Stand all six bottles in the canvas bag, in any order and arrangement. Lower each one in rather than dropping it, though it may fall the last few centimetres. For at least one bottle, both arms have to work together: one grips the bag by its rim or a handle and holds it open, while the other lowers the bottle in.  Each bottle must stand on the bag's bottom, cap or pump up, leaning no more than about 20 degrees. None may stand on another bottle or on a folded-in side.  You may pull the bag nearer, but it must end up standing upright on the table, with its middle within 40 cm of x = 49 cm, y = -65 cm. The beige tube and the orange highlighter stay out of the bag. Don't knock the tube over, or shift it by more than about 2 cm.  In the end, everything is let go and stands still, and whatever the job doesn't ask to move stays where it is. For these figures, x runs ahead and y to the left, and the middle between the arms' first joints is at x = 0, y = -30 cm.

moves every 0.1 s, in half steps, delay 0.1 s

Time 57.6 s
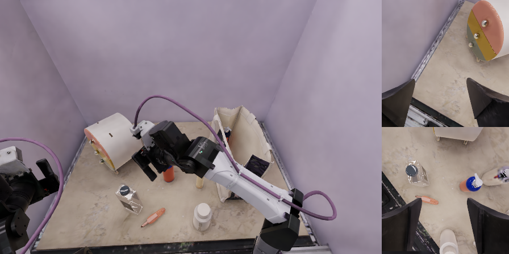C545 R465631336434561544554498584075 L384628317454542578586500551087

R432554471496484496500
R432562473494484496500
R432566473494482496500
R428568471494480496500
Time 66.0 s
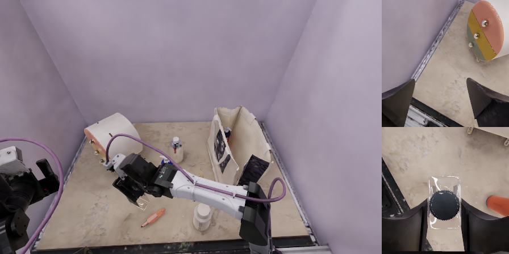C545 R446657328432566532542499591045 L384628317454542578586500551087

R519362535516514533490
R551342542516520533490
R537350541518516533490
R521364536518512533490
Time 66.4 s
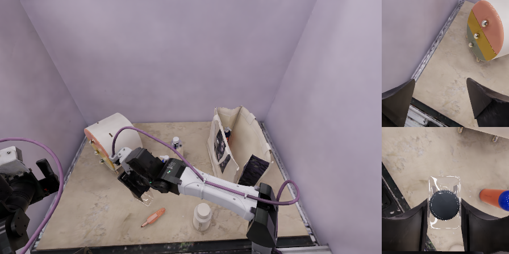C545 R453651330434566536547499588045 L384628317454542578586500551087

R539354541519518535490
R563342547519522535490
R557354542518520533490
R539366539520516534490
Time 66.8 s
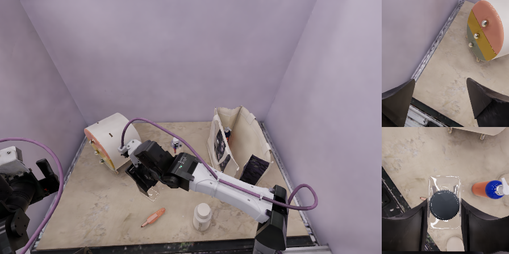C545 R461643333436564542553499585045 L384628317454542578586500551087

R549360542522520532490
R567356545520524532490
R555368540518520529490
R581348548522526534490
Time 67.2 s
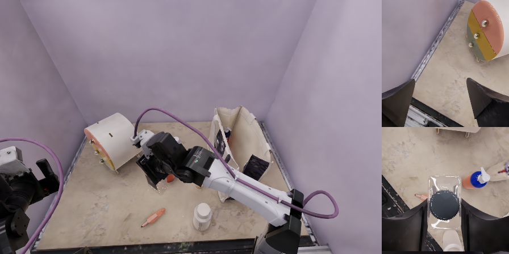C545 R470636336439563547560498580045 L384628317454542578586500551087

R553362540524520534490
R567356543524522534490
R583346550528526532490
R563364547526522532490
